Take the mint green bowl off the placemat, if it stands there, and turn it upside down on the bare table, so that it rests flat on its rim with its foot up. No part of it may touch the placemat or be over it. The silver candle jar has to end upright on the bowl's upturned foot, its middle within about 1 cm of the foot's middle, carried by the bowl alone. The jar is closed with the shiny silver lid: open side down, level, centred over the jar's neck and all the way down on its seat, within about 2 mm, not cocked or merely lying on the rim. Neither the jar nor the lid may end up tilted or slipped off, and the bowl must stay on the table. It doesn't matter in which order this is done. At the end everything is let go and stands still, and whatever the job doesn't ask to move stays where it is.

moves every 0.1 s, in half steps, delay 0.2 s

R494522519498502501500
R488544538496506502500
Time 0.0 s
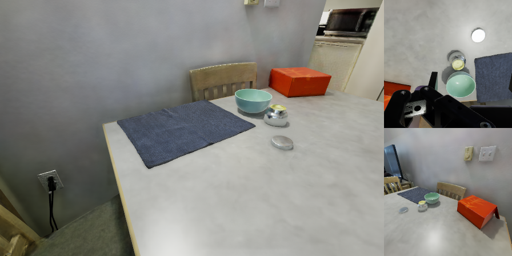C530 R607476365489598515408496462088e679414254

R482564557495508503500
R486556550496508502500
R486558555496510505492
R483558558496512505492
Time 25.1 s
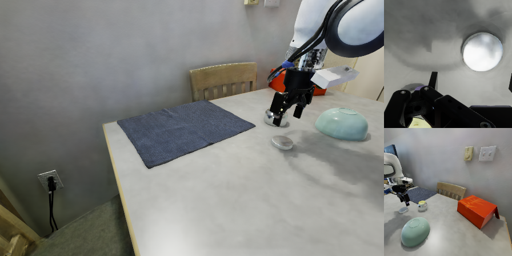C530 R573573380500600501412501452088e638433316

R496508497
R499504498
hold
hold
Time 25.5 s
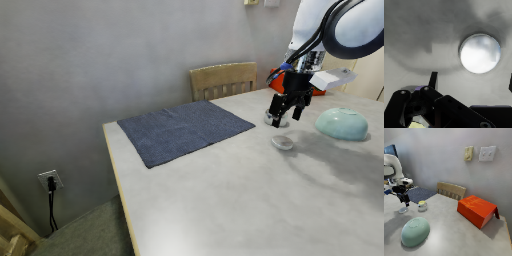C530 R573574379500600500412500452088e638433317

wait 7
R496514479
R491528466
R490532463
R491544469
R493546481
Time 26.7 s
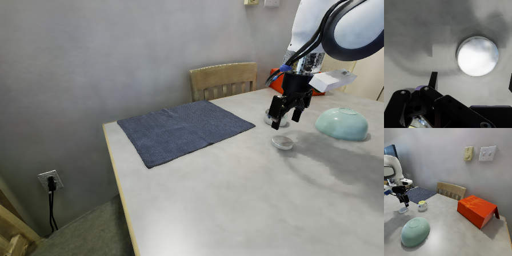C530 R572575378500600499413500451088e638434317

R495546491
R496544497505504502500
R498538501505502502500
R497526504507502501500
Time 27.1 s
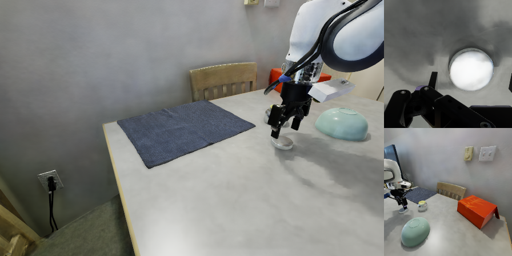C530 R571581374501600497413499450088e636436319

R498524505507502501500
R497522508507502501500
R497526508507502501500
R497528508509502500500
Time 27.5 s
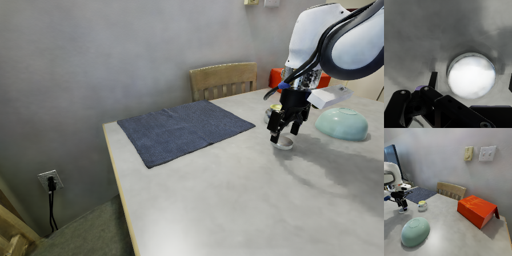C530 R571584373500600497413498451088e635438320

R497524508509502500500
R497518508508502498500
R497512508508502498500
R497508511508502498500
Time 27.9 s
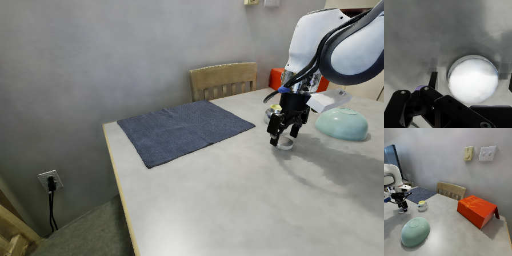C530 R571587373500600497413498451088e634439321

R497508511509502500500
R497508511509502500500
R497508508506502499500
R497506504
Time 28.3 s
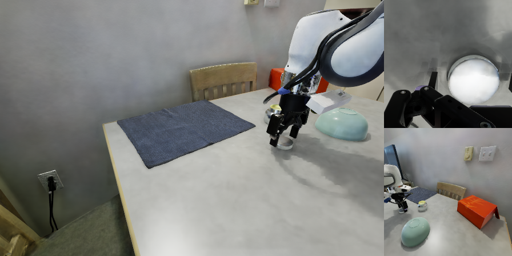C530 R571587373500600497413498451088e634439321

R498504501
hold
hold
hold
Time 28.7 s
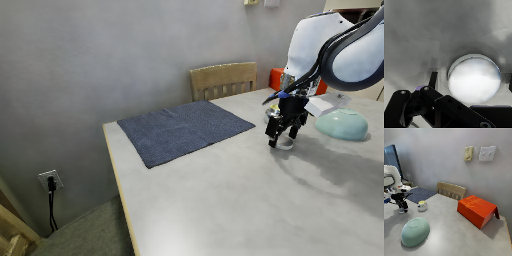C530 R571588374500600500413500451088e632440321

hold
R500500500500500500462
R500500500498500501462
R500500500498500501464
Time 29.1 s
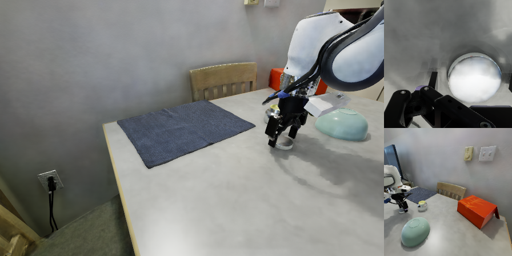C530 R571588374500600500413500451087e632440321

R500500500498500501475
R502500499498500501485
R502500499498500501487
R502500499498500501487
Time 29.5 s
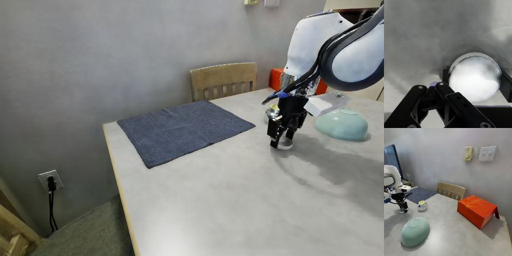C530 R571588374500600500413500451063e632440321

R502500499498500501487
hold
hold
R500500496
R500500496
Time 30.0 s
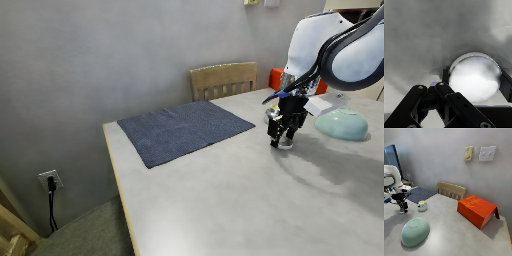C530 R571588375500600500412500452063e633440321

R498452496
R499406498
R508382537
R517372572
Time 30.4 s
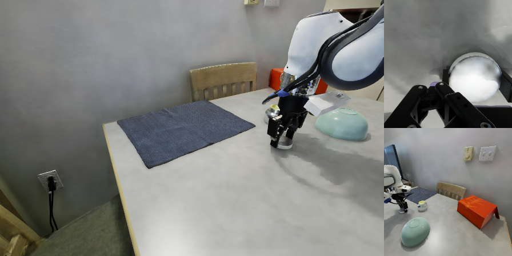C530 R570587374499600500412499452063e633439321

R524396594
R524428598
R518456592
R508476563
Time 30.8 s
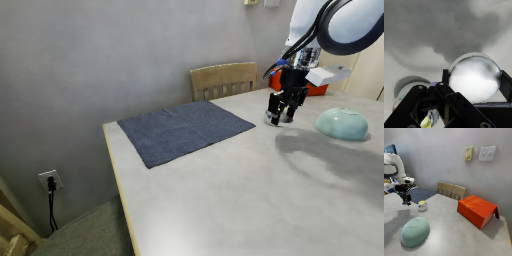C530 R572571385499600501412500452063e638434319

R503484566
R501486572
R502484582
R502484573
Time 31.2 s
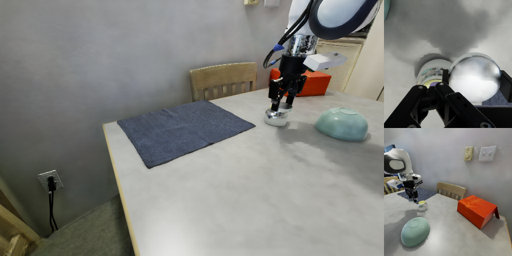C530 R575566396499600501412500452063e640436321

R504486568
R501488558
R500488552
R501488545
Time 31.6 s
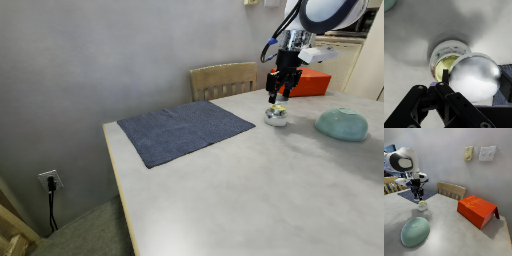C530 R576564407499600501412499452063e641439325

R500490538
R500492531
R500492527
R500492525
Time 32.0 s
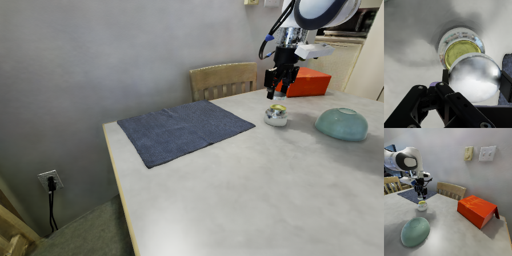C530 R576563413499600500413499452063e640442328

R500492522
R500492522
R500492518
R499494512
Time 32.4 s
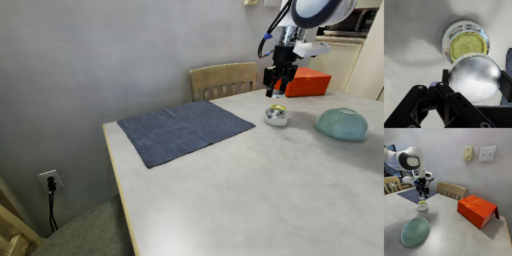C530 R576562416499600500413499452063e640443329

R499496507
R500496504
R501496502
R499496503
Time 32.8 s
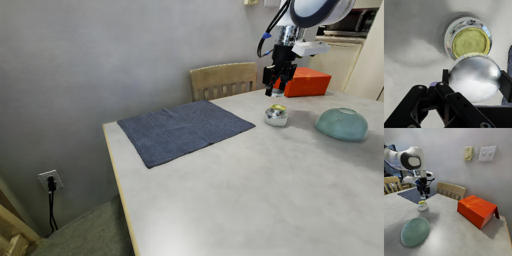C530 R576562418499600500413499452063e640444330

R498496501
hold
hold
hold
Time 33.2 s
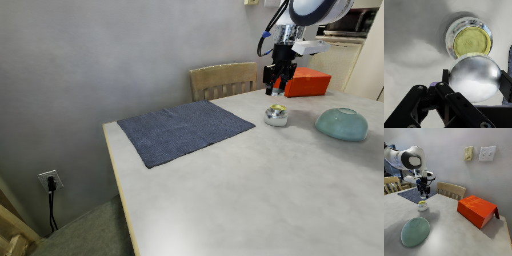C530 R577562418499600499412499452063e640445330

hold
hold
hold
hold
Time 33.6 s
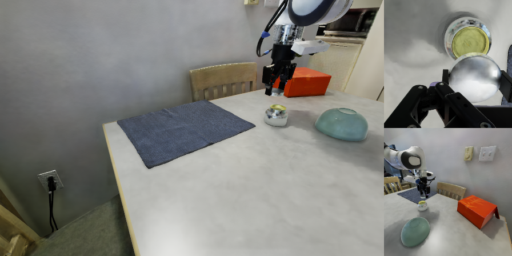C530 R576562418500600500413500451063e639445330

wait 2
R505516488
R511530478
R512534476
R512536476
R511532478
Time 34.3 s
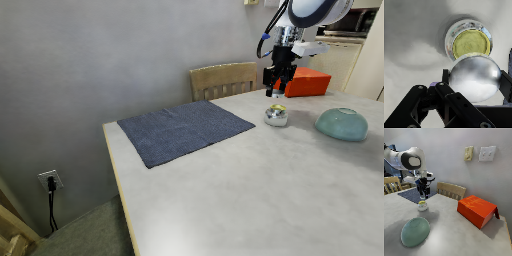C530 R577563417500600499413500451063e639445330

R512528480
R511522483
R510520484
R507514487
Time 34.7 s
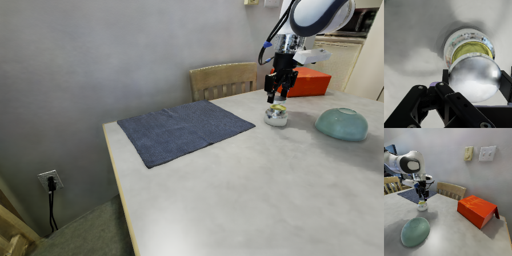C530 R578568414501600498413499451063e639445330

R505514488
R506514490
R506516490
R505512493
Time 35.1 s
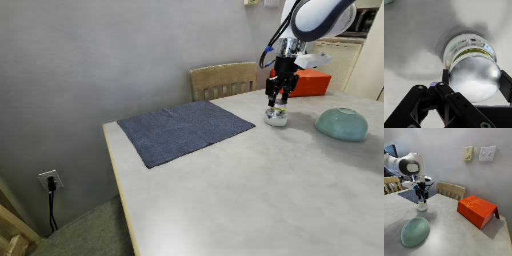C530 R579570413501600498413499451063e639445330

R503508494
R501504497
hold
hold
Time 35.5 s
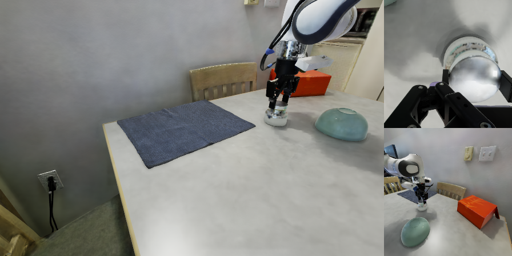C530 R580572412501600498413499451063e639445330

hold
R503502496
R504500495
R504498495
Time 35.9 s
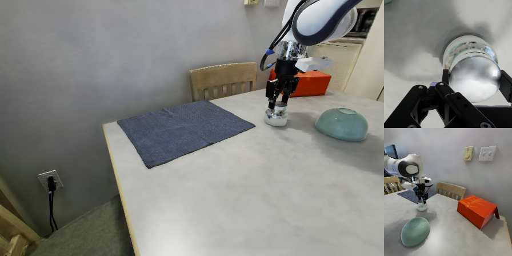C530 R579573412500600499413499451063e639445330

R504498495
R504498495
R504498495
R503496501
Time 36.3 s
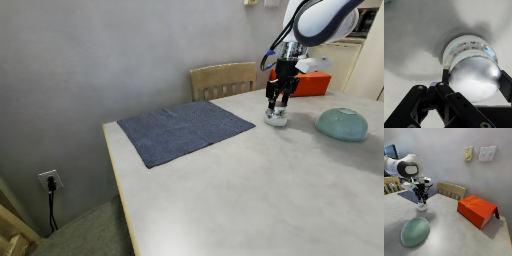C530 R579573412499600499412499452063e639445330

R501492502
R500492504
R499500503
R501510502
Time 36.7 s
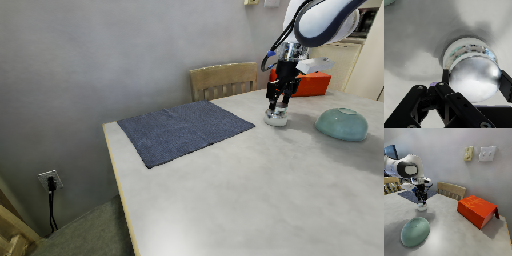C530 R580573411499600500412499452063e639445330

R500518500
R500522500
R499524503
R499526503
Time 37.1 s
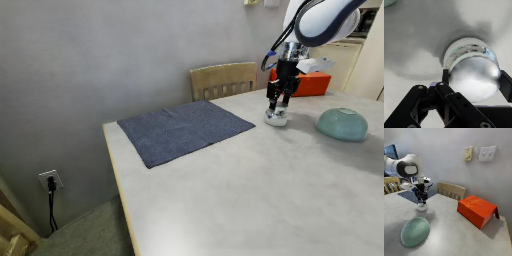C530 R580573411500600500413500451063e640444330

R499528503
R501528502
R499524503
R499520503
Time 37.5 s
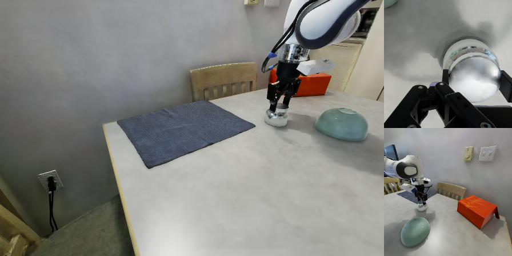C530 R580574411500600500413500451063e640444330

R498518505
R497516506
R497516506
R497516506
R497514506
R497512506
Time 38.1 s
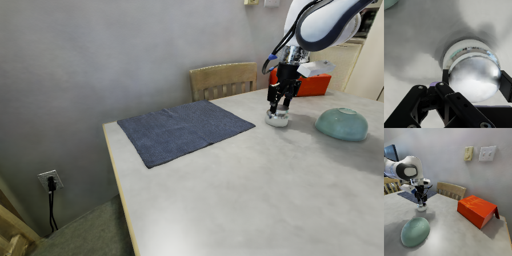C530 R581575410500600500413500451063e639445330

R497512506
R497512506
R497512504
R498512501
R500512500
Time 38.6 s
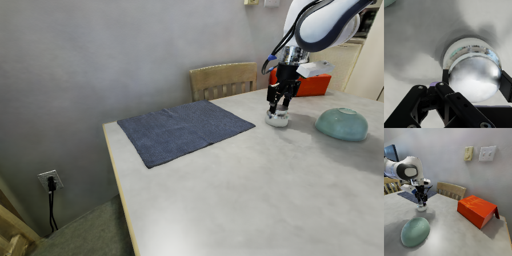C530 R580575411500600500413500452063e639445330

R500512500
R500512500
R500512500
R500510500
R500510500
R500510500
R500510500
R500506500499500498526
R501500502500500500526
R501508502500500500525
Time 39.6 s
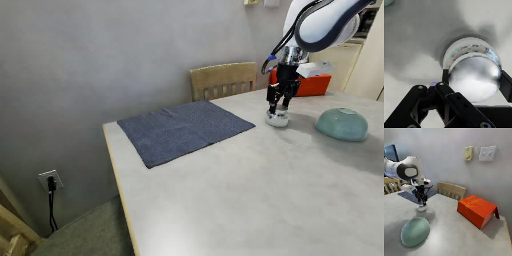C530 R580575411500600500413500452063e639445330

R497508504500500500516
R497512504500500500506
R496516505
R496516505
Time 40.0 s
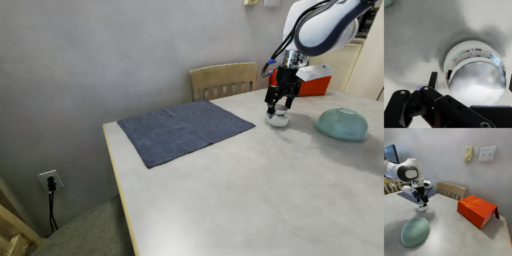C530 R581578410500600499412500452088e639447331

R496512505
R496508505
R496504505
R494504505
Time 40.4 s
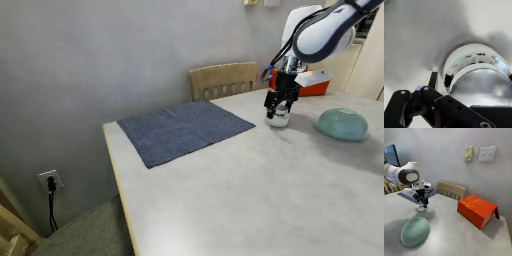C530 R581583410500600499412499452088e638449333

R494504505
R494500505
R494494505
R496488505
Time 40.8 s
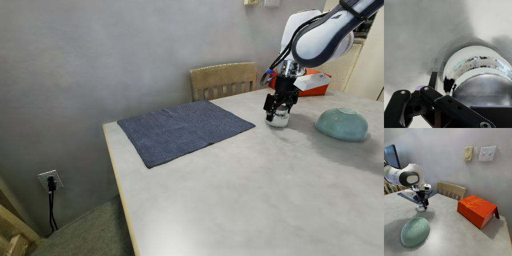C530 R581586410500600499412499452088e638451333

R496486505
R497486504
R498488501
R502492499
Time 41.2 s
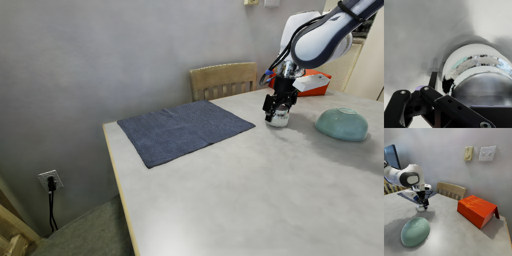C530 R580586411500600499412499452088e637451334

R504494495
R504494495
R504494495
R503494494
R505496493
R505498493
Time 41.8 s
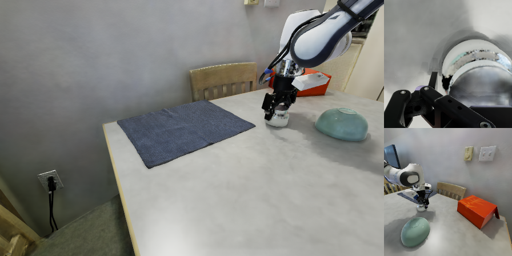C530 R580585412499600500412500452088e637451334

R505500493
R503500494
R503500494
hold
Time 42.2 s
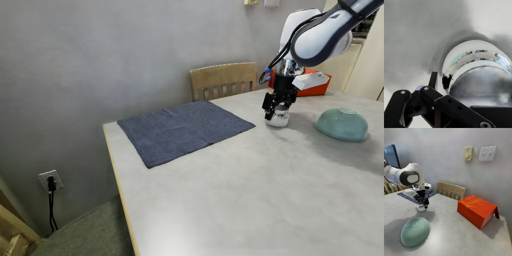C530 R580585412500600500412500452088e637451333

hold
hold
hold
R499500503500500500478
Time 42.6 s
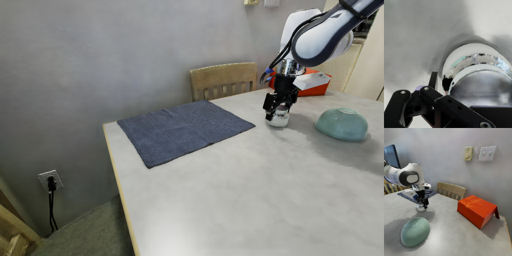C530 R581585411500600499412500452088e637450333

R499500503500500500478
R499500503500500500481
R498502501500500500486
R498502501500500500487
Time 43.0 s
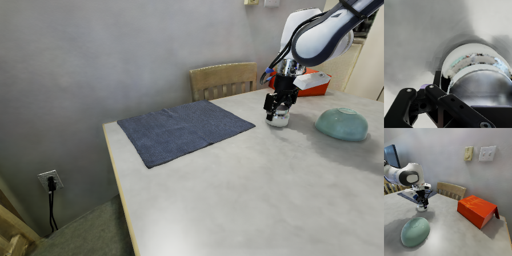C530 R581584411500600500412500452080e638450333

R498502501500500500487
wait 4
R499456503
R501412502
R529386494
R553372486
R580398472
R600428462
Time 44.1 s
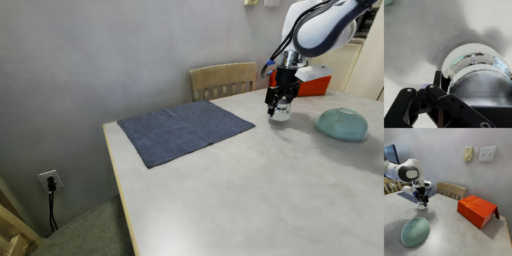C530 R582576412501600500412501452080e639446331

R606454456
R603468455498496505490
R596472459499496507490
R591470462502496508490
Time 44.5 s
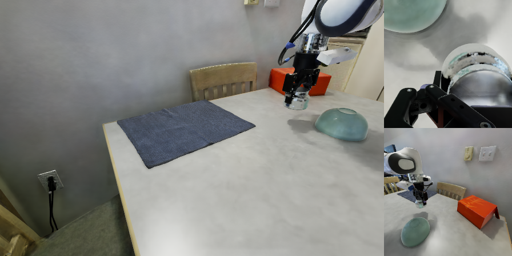C530 R596566409503600499412503453080e646436324

R590468465502496508490
R589466467505496509490
R584468470505496509490
R560472478505494509490
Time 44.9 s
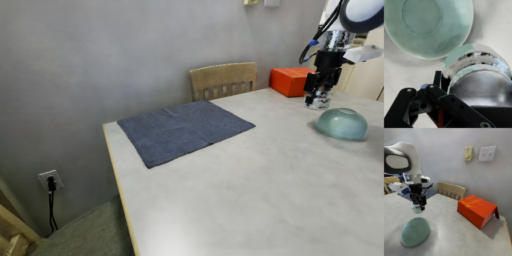C530 R610564404504600498411502454080e652430320

R550474479504494507490
R539474484504494507490
R535476489505496509490
R532478492505496509490
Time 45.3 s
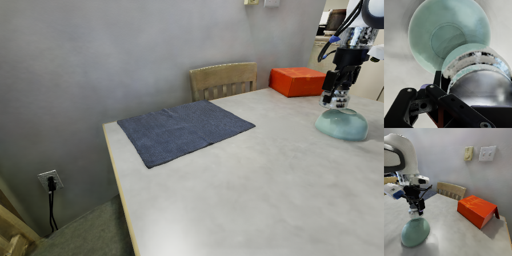C530 R621562400503600498412502453080e656425315

R529480494505496509490
R523480497505496506490
R517482498505496506490
R513482500505496506490
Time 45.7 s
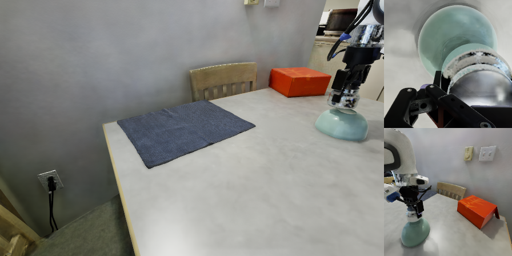C530 R626561398503600498412501453080e658423313

R514482502506496508490
R517482502506496508490
R511484503506496508490
R506484503504496507490
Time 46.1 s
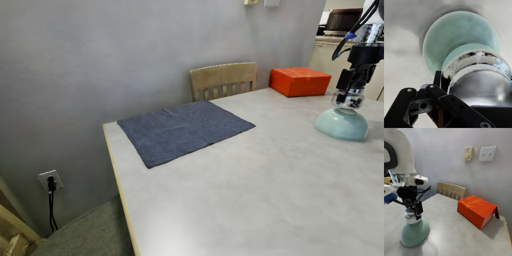C530 R629561397503600498412502453080e659422311

R498484505504494507490
R497486506504494507490
R497486506504496507490
R497486506505496506490
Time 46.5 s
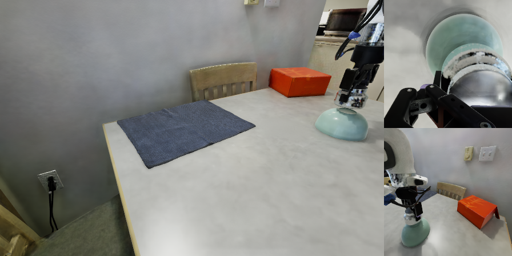C530 R631560397503600498412502453080e660422311

R497486506505496506490
R497490504
R498496501
hold
